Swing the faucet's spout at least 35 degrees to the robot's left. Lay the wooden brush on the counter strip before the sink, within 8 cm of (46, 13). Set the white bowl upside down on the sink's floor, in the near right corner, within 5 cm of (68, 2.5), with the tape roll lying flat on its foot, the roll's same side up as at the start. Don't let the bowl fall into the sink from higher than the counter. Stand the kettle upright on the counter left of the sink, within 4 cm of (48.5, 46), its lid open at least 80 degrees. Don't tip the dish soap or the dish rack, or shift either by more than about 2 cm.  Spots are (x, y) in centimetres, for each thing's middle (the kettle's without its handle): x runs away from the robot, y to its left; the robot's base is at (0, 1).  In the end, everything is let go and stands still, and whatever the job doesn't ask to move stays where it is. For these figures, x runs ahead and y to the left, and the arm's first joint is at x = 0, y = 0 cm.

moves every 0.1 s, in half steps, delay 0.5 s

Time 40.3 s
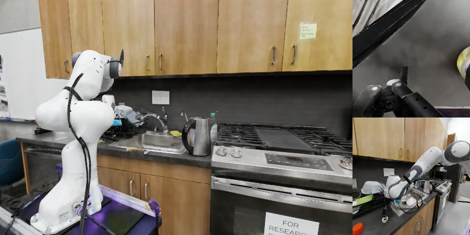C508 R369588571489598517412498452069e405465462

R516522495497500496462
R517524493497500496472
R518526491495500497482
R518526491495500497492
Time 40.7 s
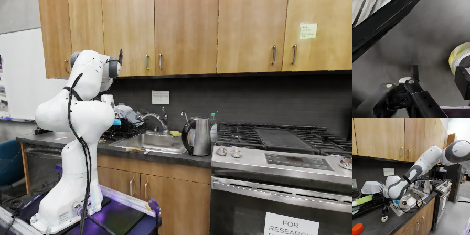C508 R367587571489598519412499452042e404465462

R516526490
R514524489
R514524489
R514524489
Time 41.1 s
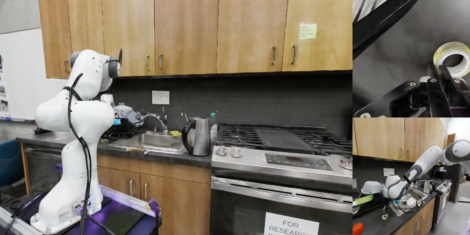C508 R367586572489597520412500452004e404465462

R514524489
R514524489
R514524489
R514524489
R514524489
R514524489
R514524489
R514524489
R514524489
R514524489
R514524489
R512514490
R511502492
R508484493
R504466493
R501460485495500497522
R497456479496500498522
R495458470496500498540
R492462462496500498534
R494466454496500498540
R494468450496500498538
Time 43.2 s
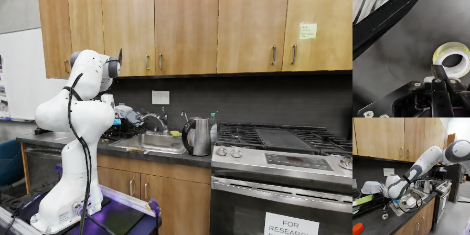C508 R368586572489598519412500453001e404464462

R499470457496500498529
R501474467496500498520
R504478475498500499510
R504480479
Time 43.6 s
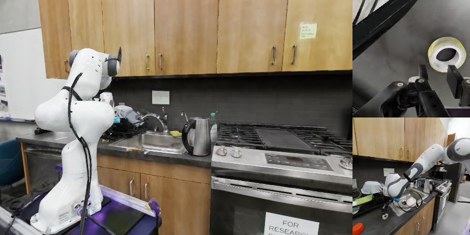C508 R366583571489598520412500452034e403463460

R503482481
R503480481
R502482483
R502486487
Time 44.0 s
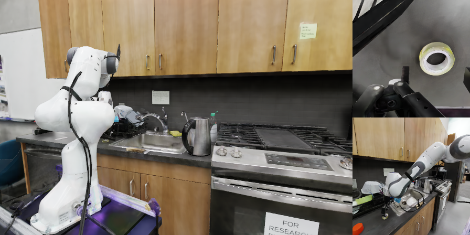C508 R366581568490598519412500452067e403460458

R500492491
R498498495
hold
R497504501
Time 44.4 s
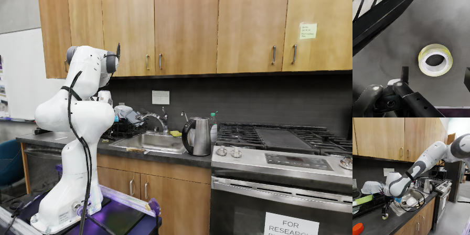C508 R366580567490598519412500452067e403459457

R496504503
R496502503
R498502504
R498502504
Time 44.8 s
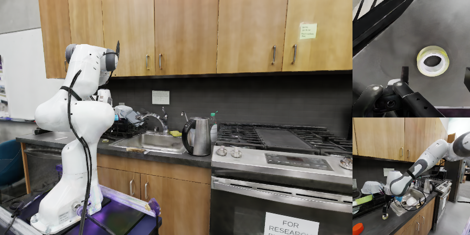C508 R366578565491598519412501452067e403458455

R498502504
R498502504
R498502504
R498502504
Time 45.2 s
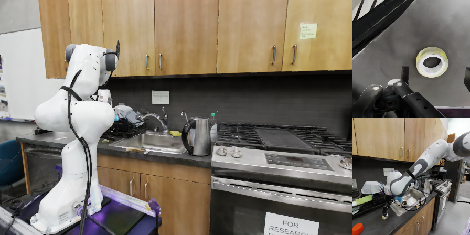C508 R366578565490598518412500452067e403458455

R500502504
R500502504
R500502504
R500502504
R500502504
R497510510
R495518515
R492532521
R490544524
R490548524
R493550523
R496540521
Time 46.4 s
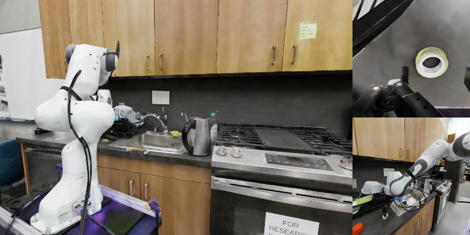C508 R366579565490598518412500453067e403458456

R500532518
R501518516
R504508515
R503500513
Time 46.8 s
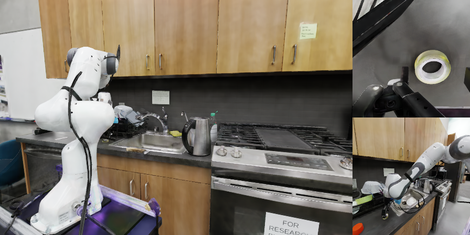C508 R365585566490598516412499453067e403461459

R503498513
R504498511505500498460
R504500511505500498460
R504500509503500499460
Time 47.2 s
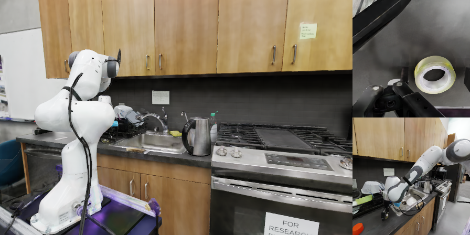C508 R364590567489598516412498453067e402464462

R504502506503500499460
R503502504501498498460
R502502501501500498460
R500502500500500500460
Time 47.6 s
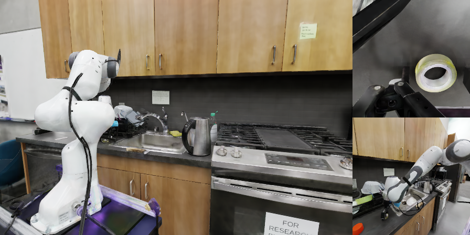C508 R364589568489598517412498453060e402465462

R500502500500500500460
hold
hold
hold
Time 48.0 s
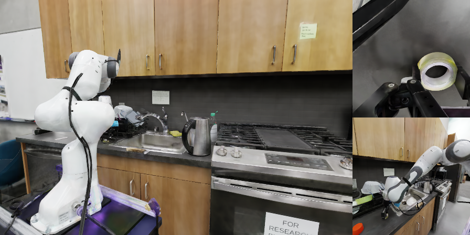C508 R364589569490598518412499452044e402465462

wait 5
R505484494
R512466490
R522434482
R534404472
R565400455497498501490
R591410431496494500490
R617436414495490502490
R631454400495488502490
R637470401494486504490
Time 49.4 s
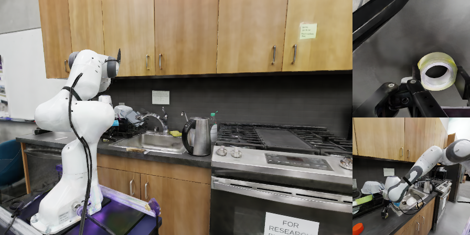C508 R365587570490598519412500453044e403464461

R634474406496486503490
R631482423498486504490
R629486435500486504490
R628496455500486504490
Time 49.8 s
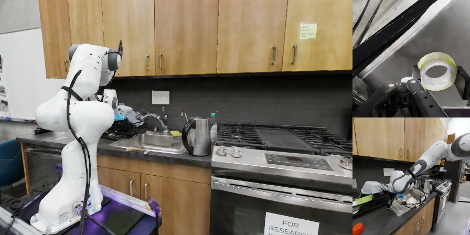C508 R379577567491598520412501452044e408457454

R628502468503488504490
R627510483503488504490
R628518495502490505490
R630526505502490505490
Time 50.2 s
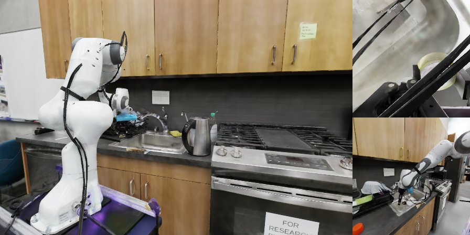C508 R402577558490598517415500448044e415452448

R631530516502490505490
R631532524502488505490
R631532528501488507490
R631532528501488507490
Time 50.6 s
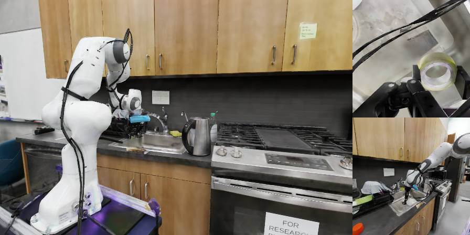C508 R424579554490598516417501444044e422451447

R631532528501490507490
R620528529501490507490
R609524528501490507490e567558523
R580516527501492507490e555550516
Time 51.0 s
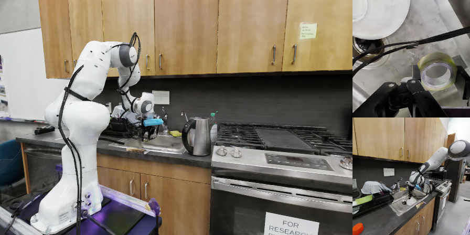C508 R447585555490598516419502442044e430456450

R558508523501492507490
R527498518501492507490
R504490513499492506490
R493486510499492506490
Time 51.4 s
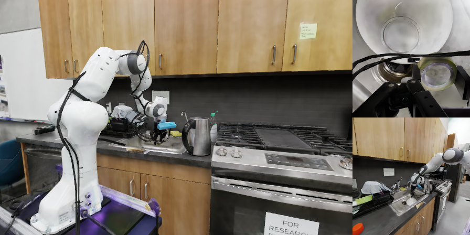C508 R468591557490598516420502440044e439463454

R490484506499492506490
R490484502500494504490
R491484500500494504490
R494486499500496504490
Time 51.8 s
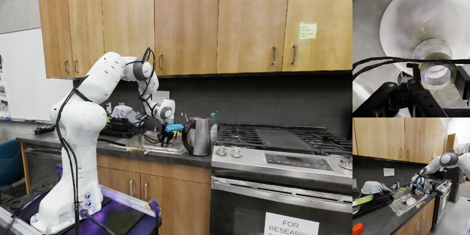C508 R479595559489598516421501439044e445469457

R496490498
R499492497
R497496496
R496496498
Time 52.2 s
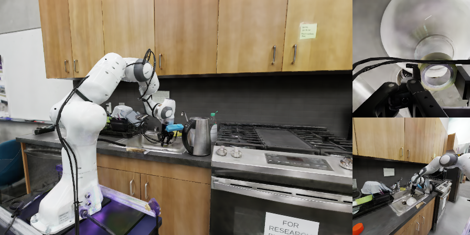C508 R478594560488598515422500438044e446470457

R496496498
R496498498
R497498496
R497498496
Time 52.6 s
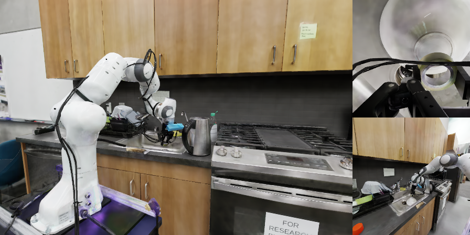C508 R478593561486598515423499437044e446470457

R497498496
R497498496
R497498496
R497498496
R497498496
R497500496
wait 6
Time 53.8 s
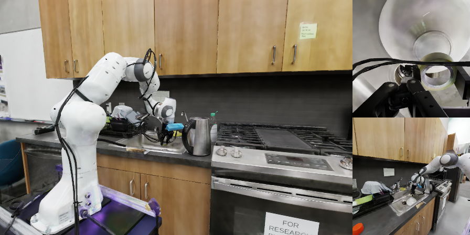C508 R478593560486598515423499437044e446470457

R503510504
R504520504
R504536509
R507550513
R510554516
R511554519
R513548522
R513542522
